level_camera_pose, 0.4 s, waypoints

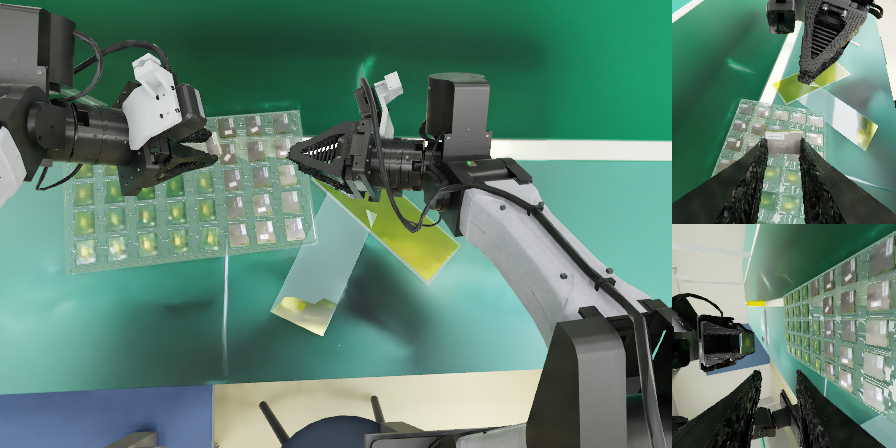R 33 582 238, -92 35 16, 36 93 -2, 32. L -81 566 238, 80 57 18, 26 -6 -96, 29. Camera 712, 12 96 26, 99 -12 0
R508646309408535516536593498032 L480641310580557518526494404029

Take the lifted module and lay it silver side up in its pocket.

R515653311433569527574567509031 L474657317537593505522497403023
